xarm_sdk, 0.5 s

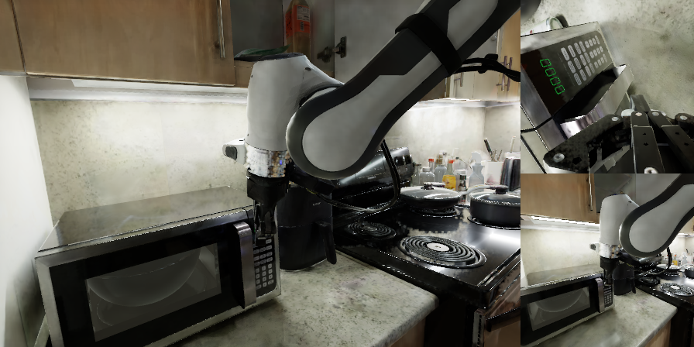R 565 204 243, 34 -9 -93, -81 47 -34, 0. Camera 163 485 455, 80 -58 -15, -59 -81 -5
arm.set_servo_cartesian([564.9, 204.0, 242.6, -159.8, 5.0, -117.9])
arm.set_gripper_position(3)

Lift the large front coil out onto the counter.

arm.set_servo_cartesian([532.7, 123.1, 234.0, -159.2, 3.6, -131.1])
